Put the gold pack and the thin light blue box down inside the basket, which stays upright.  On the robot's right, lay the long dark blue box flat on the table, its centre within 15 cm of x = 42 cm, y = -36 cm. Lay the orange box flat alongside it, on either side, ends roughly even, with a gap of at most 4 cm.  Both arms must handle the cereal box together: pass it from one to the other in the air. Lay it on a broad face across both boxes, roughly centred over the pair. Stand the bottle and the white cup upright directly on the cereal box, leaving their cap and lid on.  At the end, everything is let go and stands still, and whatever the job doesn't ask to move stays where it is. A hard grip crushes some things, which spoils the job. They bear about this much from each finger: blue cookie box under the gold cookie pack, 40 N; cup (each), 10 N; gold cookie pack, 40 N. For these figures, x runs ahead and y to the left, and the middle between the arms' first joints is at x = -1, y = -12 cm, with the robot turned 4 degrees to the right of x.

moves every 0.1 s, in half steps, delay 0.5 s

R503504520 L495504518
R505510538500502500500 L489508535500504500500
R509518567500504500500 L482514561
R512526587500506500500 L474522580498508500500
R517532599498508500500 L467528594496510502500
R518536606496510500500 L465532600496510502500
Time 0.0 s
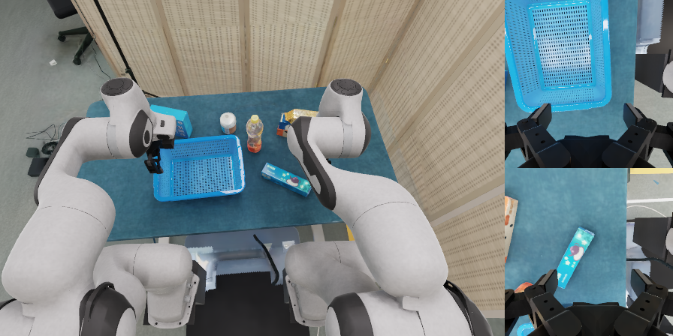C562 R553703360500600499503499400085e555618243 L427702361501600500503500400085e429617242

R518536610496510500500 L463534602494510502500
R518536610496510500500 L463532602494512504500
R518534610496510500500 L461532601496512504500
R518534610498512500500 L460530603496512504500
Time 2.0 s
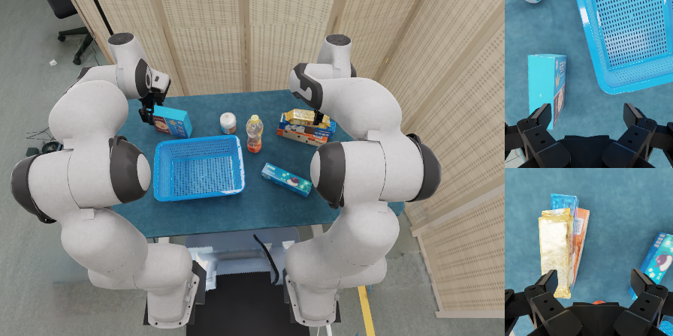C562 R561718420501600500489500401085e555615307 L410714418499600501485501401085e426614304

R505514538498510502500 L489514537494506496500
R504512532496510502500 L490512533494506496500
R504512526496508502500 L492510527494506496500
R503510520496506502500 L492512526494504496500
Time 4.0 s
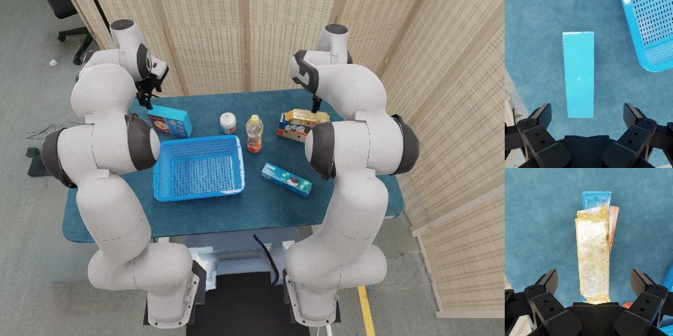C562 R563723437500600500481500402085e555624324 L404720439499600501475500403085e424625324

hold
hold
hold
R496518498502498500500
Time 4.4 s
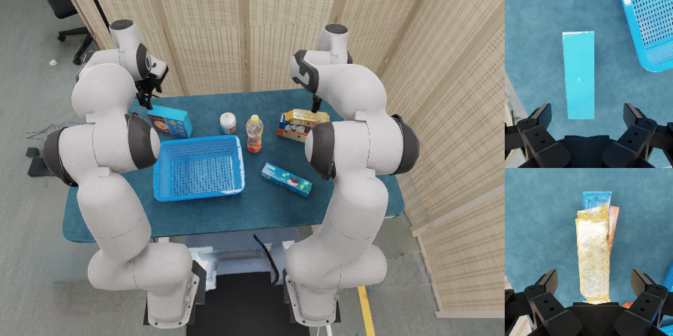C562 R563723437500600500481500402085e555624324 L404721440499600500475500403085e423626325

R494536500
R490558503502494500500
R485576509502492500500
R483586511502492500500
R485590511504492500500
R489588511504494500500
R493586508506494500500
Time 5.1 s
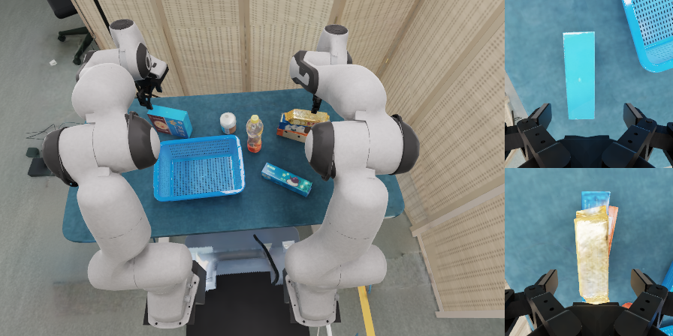C562 R563724437500600499481499402085e555624324 L404721440500600500475500403085e423626325

R496570506506494500500
R496556506506494500500
R496536502506494500500
R494524500506494500500
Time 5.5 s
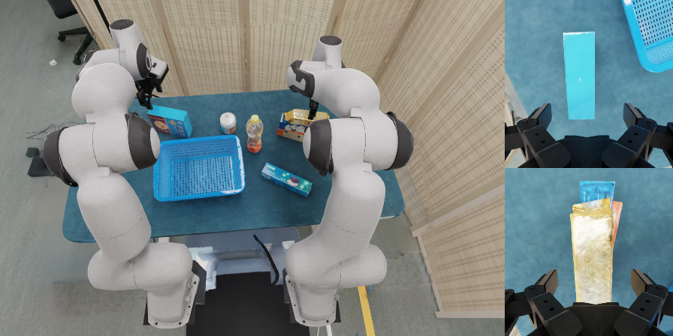C562 R562736437500600498482498402085e555627328 L404721440500600500475500403085e423626325

R494514500506494500460
R494508502506494500460
R494506502506494500460
R494506502506494500460
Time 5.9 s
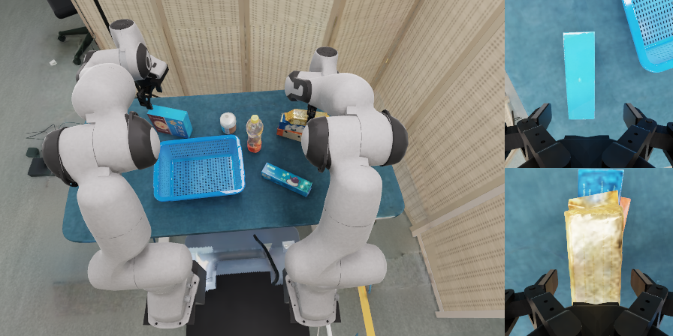C562 R562746438500600498482498402085e555630332 L404721440500600500475500403085e423626325

R494506502506494500462
R494506502504494500471
R494506500504494500478
R494506500504496500480
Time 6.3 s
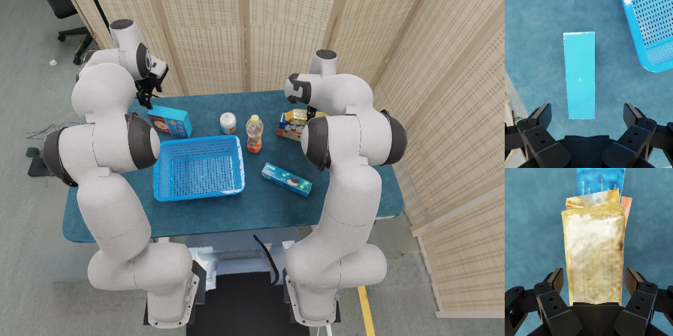C562 R562747437500600498482498402072e555631333 L404721440500600500475500403085e423626325

R494506500502496500481
R496506500502498500481
R496506500
R496506500
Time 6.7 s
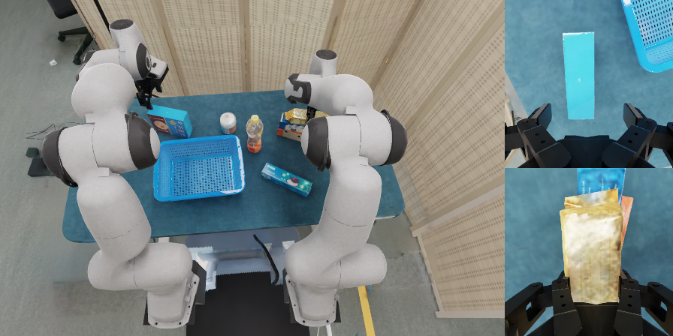C562 R562747438500600499483499401044e555630333 L404721440500600500475500403085e423626325

R496504500
R496504500
R496488500
R496470500
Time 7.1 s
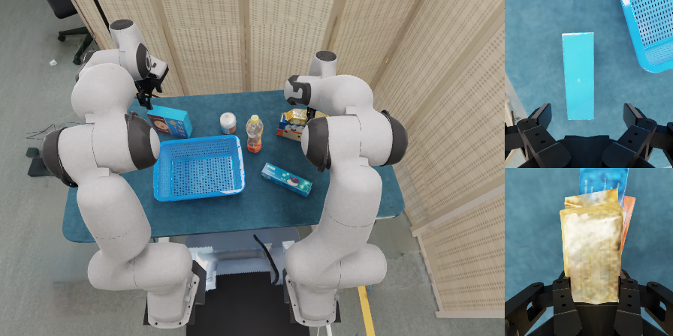C562 R562747438500600500484501401043e555630332 L404721439500600500475500403085e423625325

R496444498
R498418496
R502406494
R507402490
R509422491494502500490
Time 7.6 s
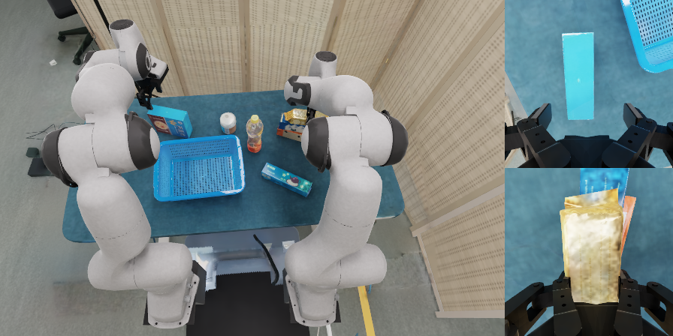C562 R561747438500600501485501401043e555630332 L404721439500600500475500403085e423625325

R509446491494502500490
R511466493494502500490
R510478495494502500490
R510480495494502500490
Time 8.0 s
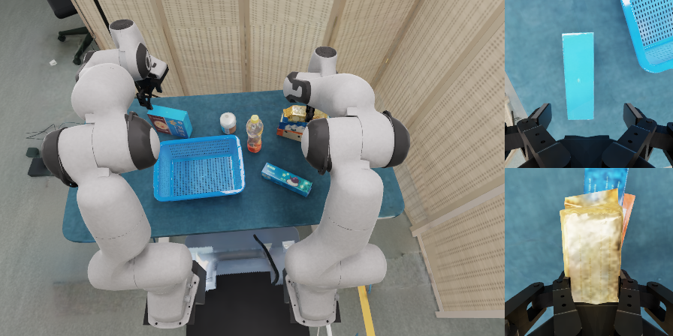C562 R560741438500600503486503401043e555628329 L404721439500600500475500403085e423625325

R510480495494502500490
R510480497494502500490
R510482499
R508488499
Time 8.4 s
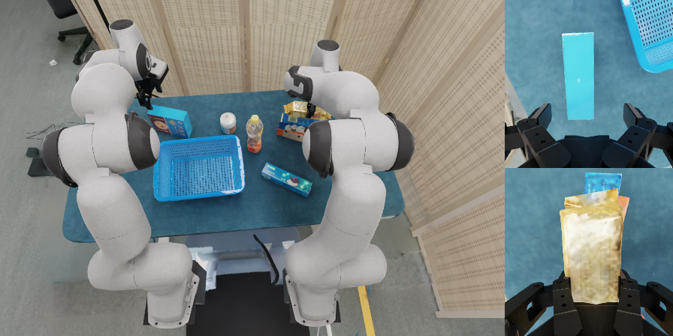C562 R560735438500600503486503401043e555625327 L404721439500600500475500403085e423625325

R506496498
hold
hold
hold
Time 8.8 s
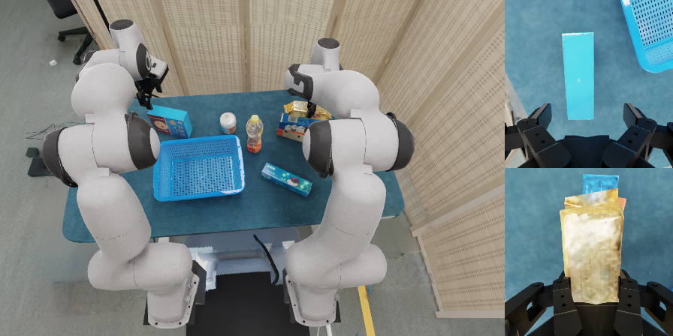C562 R560734437500600501485501401043e555625326 L404721439500600500475500403085e423625325

hold
hold
hold
hold
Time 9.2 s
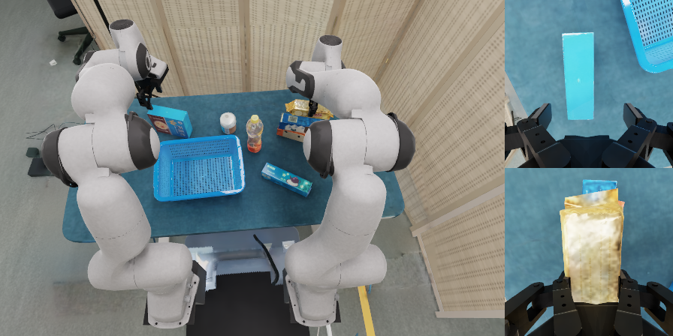C562 R561732437500600500485500401043e555625326 L404721439500600500475500403085e423625325

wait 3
R487490483
R476476468
R464458449500498500490
R455440433500496500490
R451430422
R452426416502498498490
R454428412
R456434413502498498490
R454438412
R452442414500498498490
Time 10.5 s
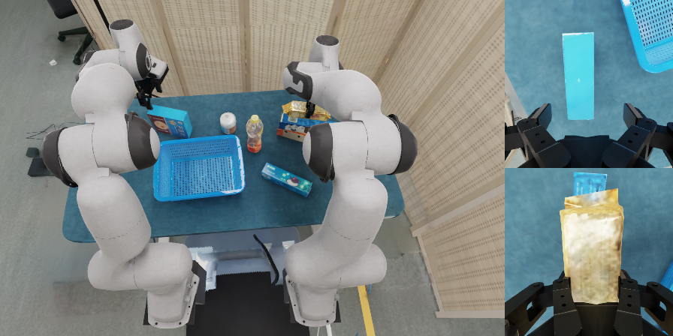C562 R557729433499600499487499401043e554622322 L404721439500600500475500403085e423625325

R446448418
R440454419502498498490
R433462423
R429470427502498498490
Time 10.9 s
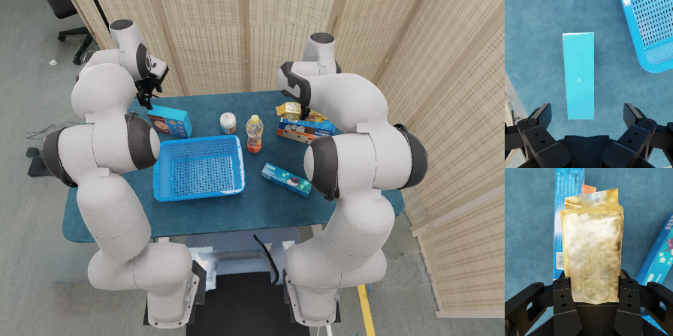C562 R549719423499600500490500401043e552616310 L404721439500600500475500403085e423625325

R425480432
R422488438502498498490
R420498446
R417506452500498498490
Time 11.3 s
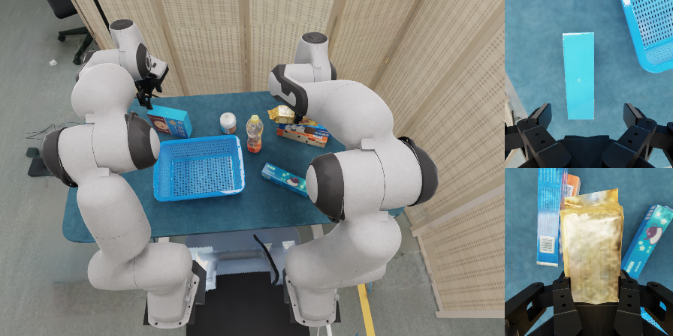C562 R541712413499600499492499400043e552613300 L404721440500600500475500403085e423625325

R415514462
R414520470502498500490
R415528480
R415534488504500500490
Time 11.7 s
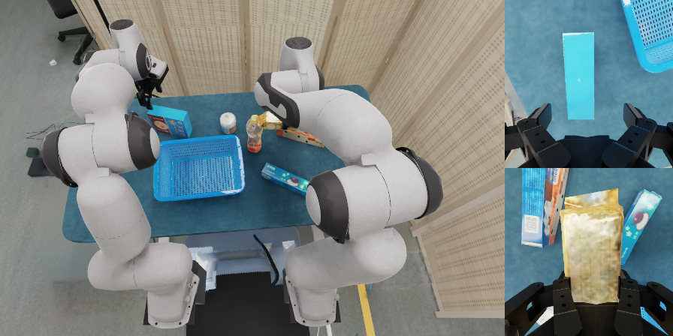C562 R529710404500600500495500400043e550611293 L404721440500600500475500403085e423625325

R412542496504500502490
R412548500
R410550504504500502490
R410550504
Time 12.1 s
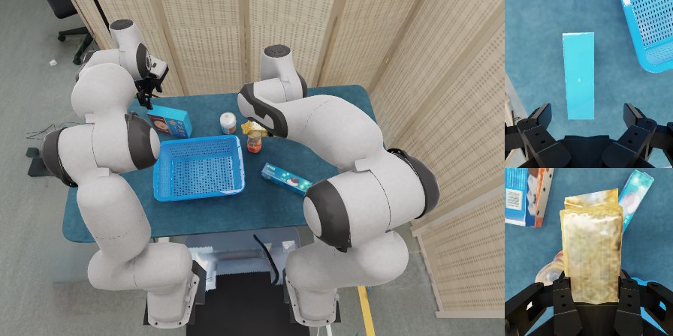C562 R516712398501600498498498400043e549611291 L404721440500600500475500403085e423625325

R409546506504500500490
R409544508504498500490
R407542511
R405542513
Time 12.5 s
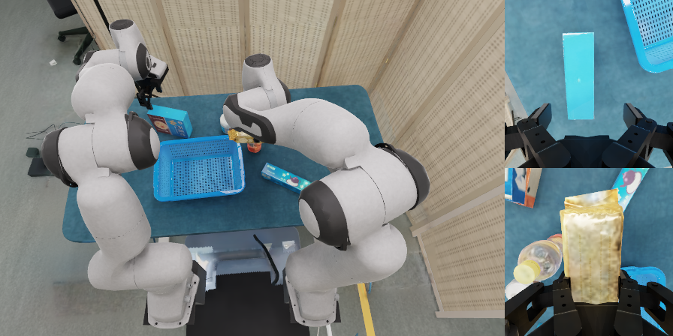C562 R505716395501600499500499400043e547611293 L404721439500600500475500403085e423625325

R403542515504500500490
R403544515504498502490
R401544515
R401544515504500502490
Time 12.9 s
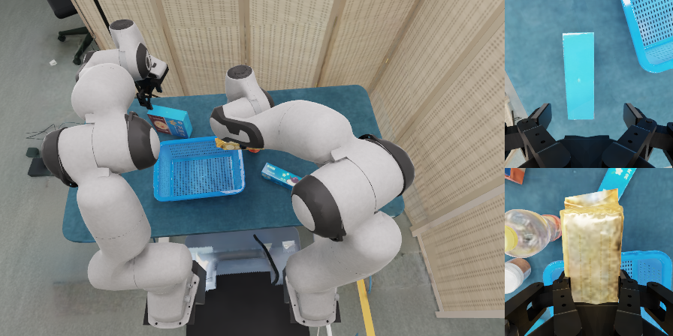C562 R491724393501600499503499400043e543613298 L404721439500600500475500403085e423625325

R401544515502500502490
R399544515502500502490
R397546515504500502490
R397548515504500502490
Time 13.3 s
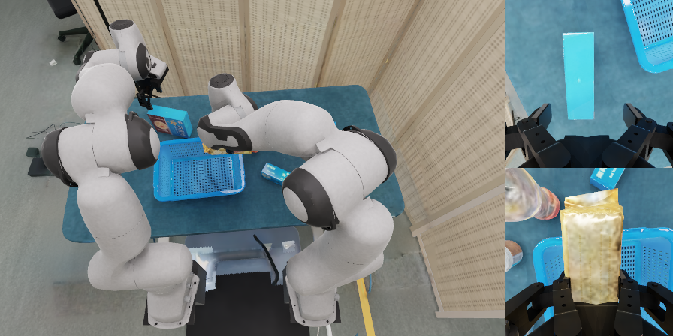C562 R478731391501600499505499400043e539615304 L404721439500600500475500403085e423625325

R403556515504498502490
R407562513
R421574516502498502490
R433584517
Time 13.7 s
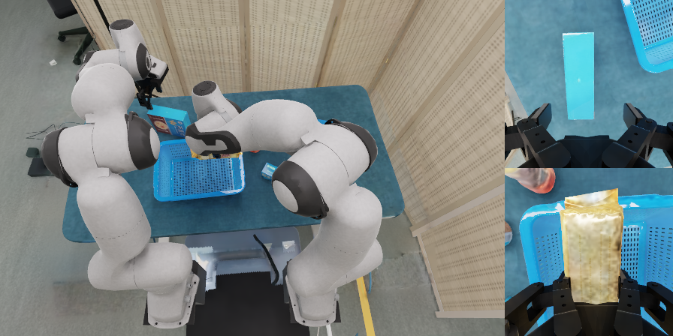C562 R466737390501600499507499400043e534619311 L404721439500600500475500403085e423625325

R450592520
R464596522504500502490
R474594522
R480590523
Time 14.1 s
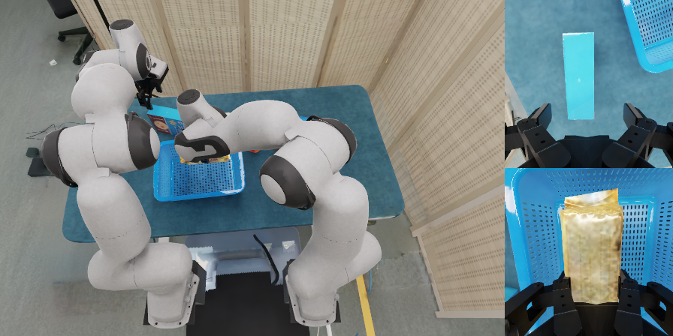C562 R454745389501600499510499401043e528624317 L404721439500600500475500403085e423625325

R480570521504504502490
R480552521504504504490
R483532519506504504515
R485520517506504502515
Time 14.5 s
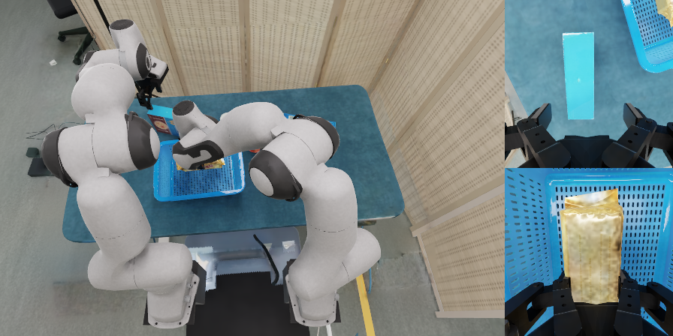C562 R449758388501600498512498401043e523631324 L404721439500600500475500403085e423625325

R487510517506504502515
R485506515506504502507
R485482515506504502500
R487458513504504502500
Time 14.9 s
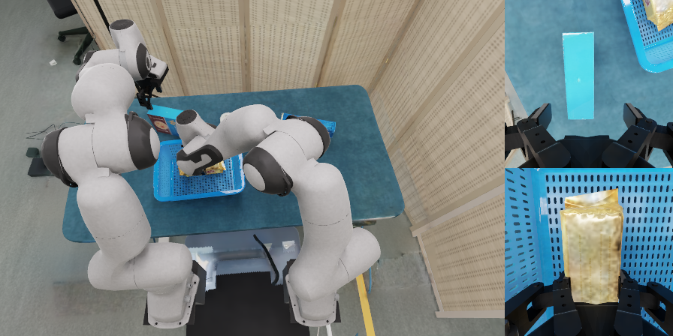C562 R448768389502600498512498401043e520636328 L404721439499600500475500403085e423625325

R489426511
R493398508
R496372502
R498356498
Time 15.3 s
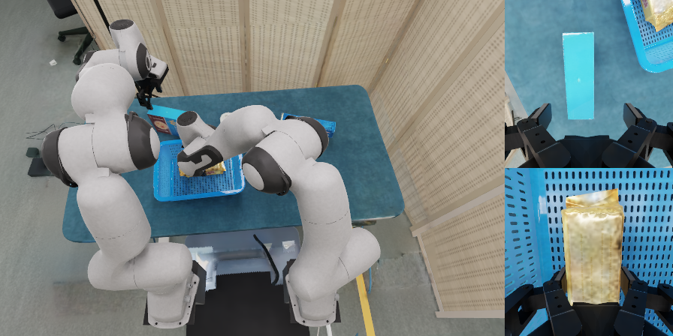C562 R448770389501600498512498401058e519637329 L404721439499600500475500403085e423625325

R502368494
R504390494
R505432492
R502468494
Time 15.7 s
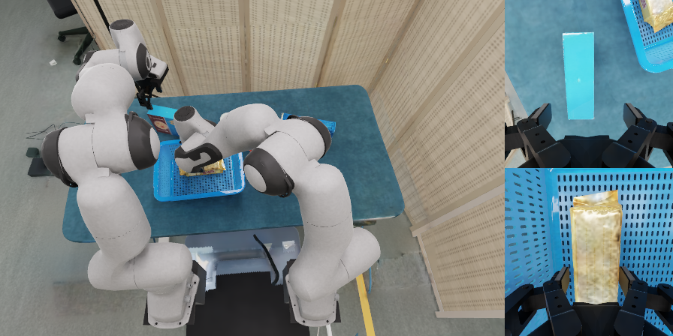C562 R447762391501600500512500401058e521634326 L404721439499600500475500403085e423625325

R500492494
R500502494
R500502494
R498502496
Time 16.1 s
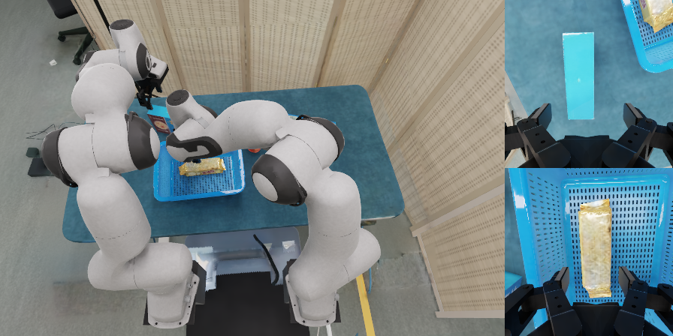C562 R447744391501600501510501401058e524627320 L404721439499600500475500403085e423625325

R498502496
hold
hold
hold
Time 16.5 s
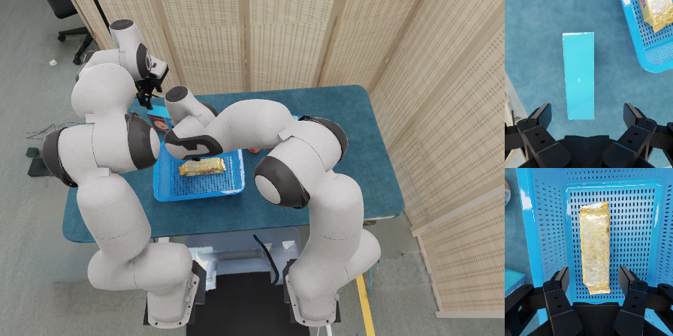C562 R447740391501600502510501401058e526626318 L404721439499600500475500403085e423625325

hold
hold
hold
hold
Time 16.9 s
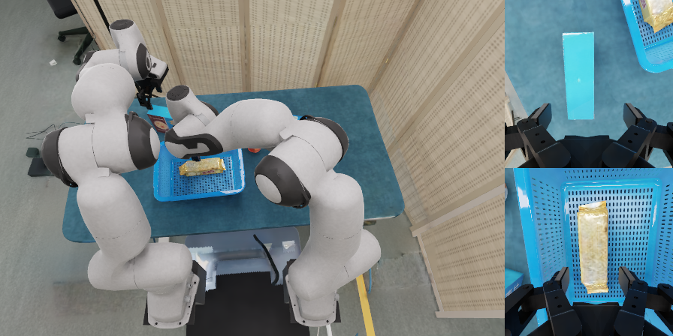C562 R447740391500600500510500401058e526626318 L404721439499600500475500403085e423625325

hold
R522496498502504500527
R545494493502508500527
R571490489502512500523
R589484484502514500514
R598478481504516500506
R602476479506516502500
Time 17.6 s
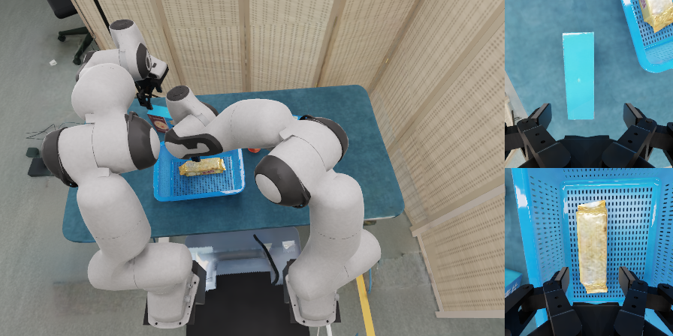C562 R447740390500600500511500401060e526625318 L404721439499600500475500403085e423625325

R602476477508516503500
R602478475508516503500
R602480475508516503500
R602482475508514503500
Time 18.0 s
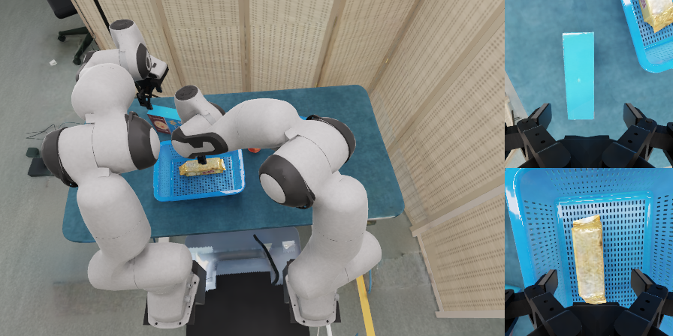C562 R455741389501600497505497400085e529623316 L404721439499600500475500403085e423625325

R602486477508514503500
R602488477506516500500
R600490477506516500500
R598492479508516503500
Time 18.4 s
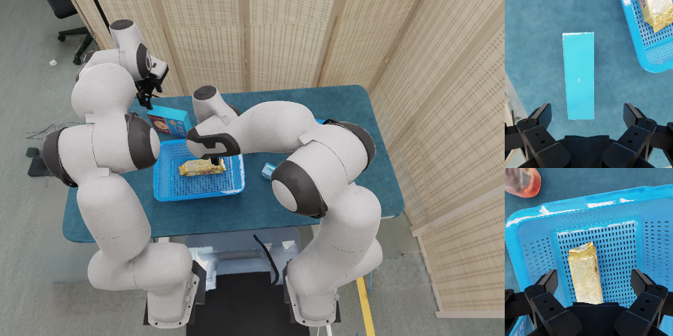C562 R469739387501600497497497400085e535618310 L404721439499600500475500403085e423625325

R596496479508516503500
R598498477508516503500
R598500477508516503500
R596502479508516503500
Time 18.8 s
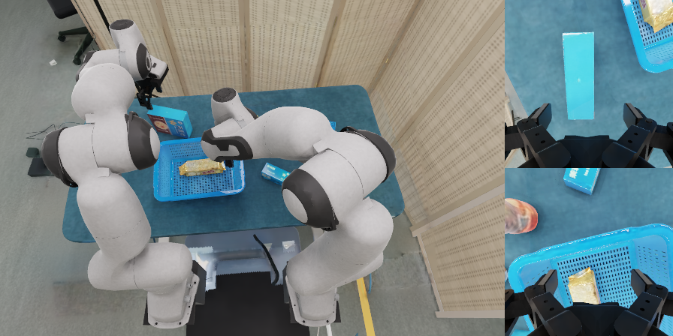C562 R482738385501600497490497401085e539615303 L404721439499600500475500403085e423625325

R594504479508516503500
R594506479506516502500
R592508481506514502500
R592510481508514503500
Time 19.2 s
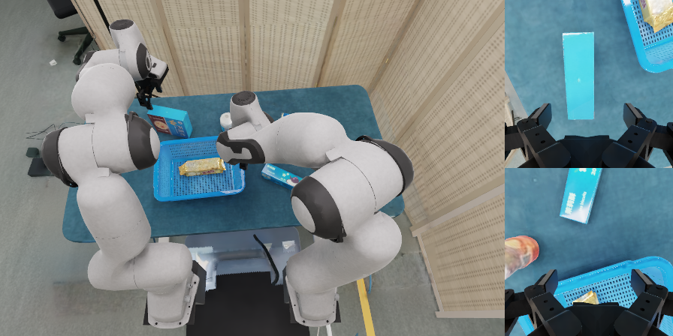C562 R496739382501600497482497402085e543613297 L404721439499600500475500403085e423625325

R586510482508514503500
R582510482508516503500
R575510483506516502500
R567508487506514502500
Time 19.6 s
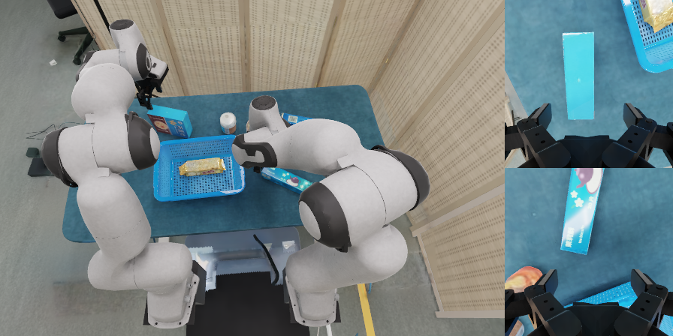C562 R511741379501600497473498404085e547611292 L404721439499600500475500403085e423625325

R547504489508510503500
R539502493508510501500
R533502492508508501500
R530500494506508500500
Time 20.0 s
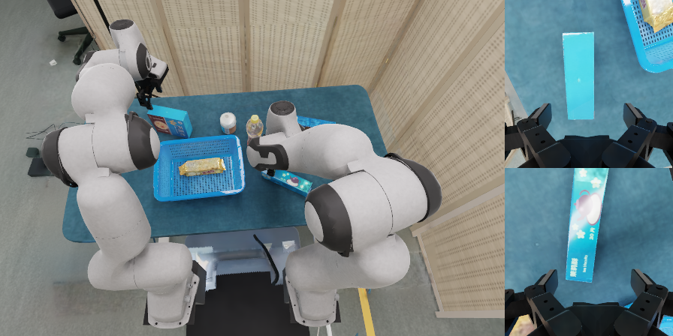C562 R524744377501600497465498406085e549610289 L404721439499600500475500403085e423625325

R526500496506508500500
R524498498506508500500
R522498498508508501500
R522498498508508501500
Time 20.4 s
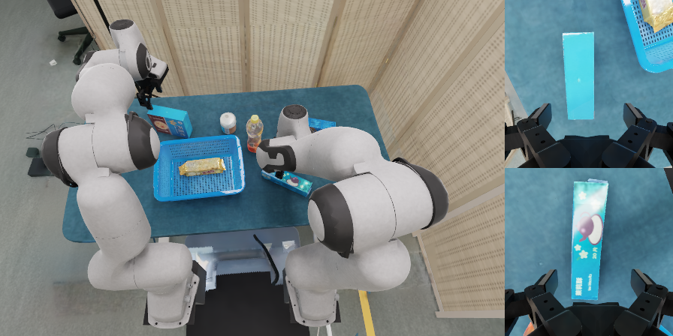C562 R532746375501600497460498408085e551610287 L404721439499600500475500403085e423625325

R524500498508508501500
R522500498506508500500
R518498497506506500500
R512496499506506500500
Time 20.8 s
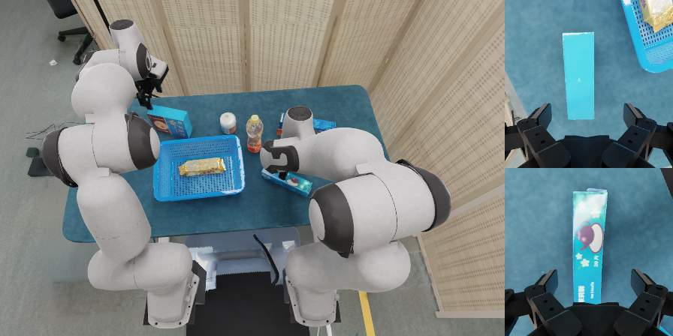C562 R535747375500600497457498410085e551610287 L404721439499600500475500403085e423625325

R506494500506504500500
R504494500506502500500
R504494500506502500500
R504494500506502500500
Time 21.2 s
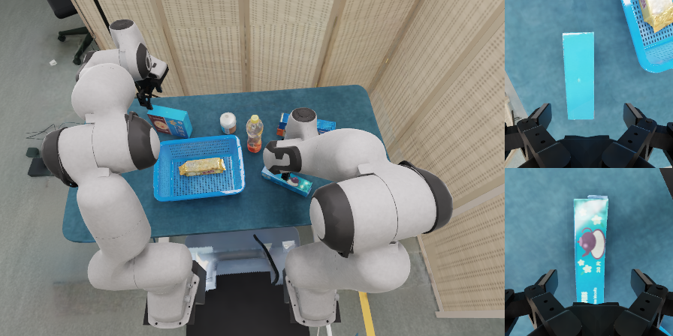C562 R538747374500600497454498411085e551610287 L404721439499600500475500403085e423625325

R504494500506502500500
R502496500
hold
hold
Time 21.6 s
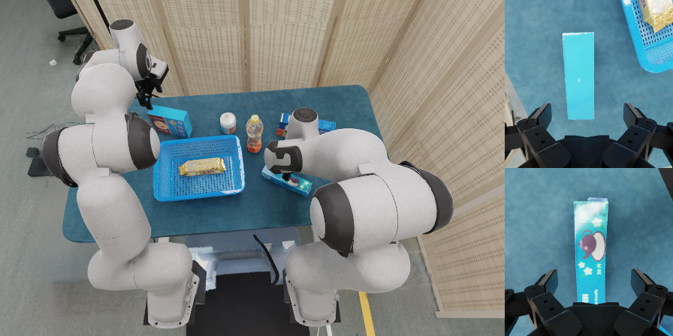C562 R539747374500600497454498411085e552610287 L404721439499600500475500403085e423625325

R496502500
hold
hold
hold
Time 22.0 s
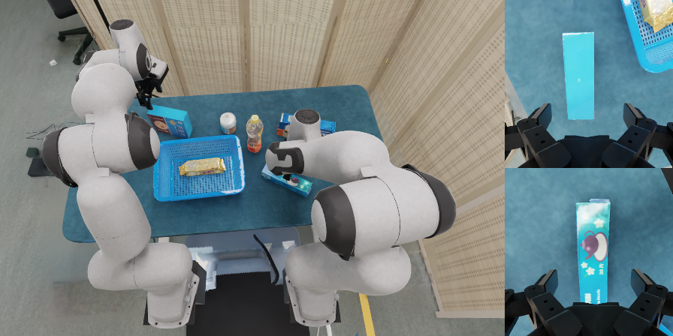C562 R540747374500600500453500412085e552610285 L404721439499600500475500403085e423625325

hold
hold
R498518504
R494536506
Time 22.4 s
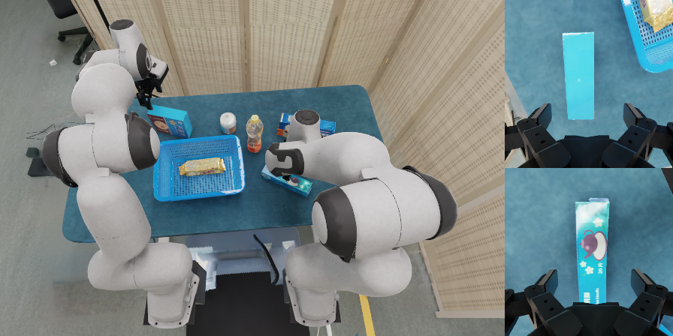C562 R539747374500600500453500412085e552610285 L404721439499600500475500403085e423625325

R491558507
R487574509
R487584509
R487588509
R491590509
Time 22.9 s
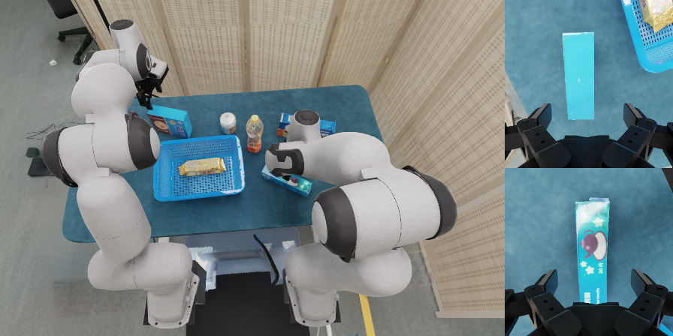C562 R539747374500600501453500412085e552610285 L404721439499600500475500403085e423625325

R493590510
R493576510
R495562512
R495544514498500500460
